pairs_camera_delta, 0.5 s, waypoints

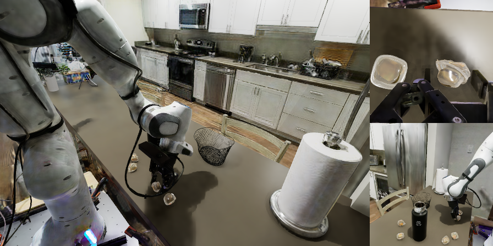R -108 254 720, -30 93 22, -69 -37 62, 60. Camera 594, 4 -87 -48

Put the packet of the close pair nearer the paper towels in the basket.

position x=-7 y=-47 z=-14 rotation rx=-0.1 ry=-0.1 rz=+0.1 grip=+9
